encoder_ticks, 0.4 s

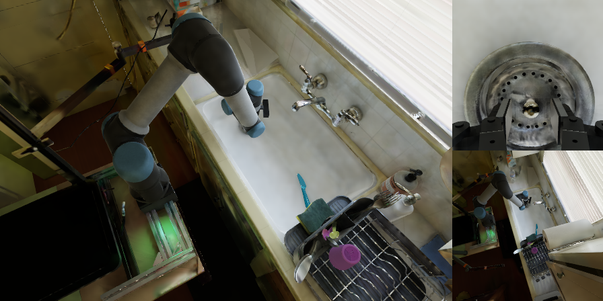R joints -178 -39 108 -159 -90 32, 566 150 9, 0 0 -100, -50 -87 -1, 34. Camera 80 -459 1121, 24 42 -87, 87 -49 0
17,1606,3278,233,1025,2407,34

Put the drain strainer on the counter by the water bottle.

16,1612,3275,232,1025,2405,0
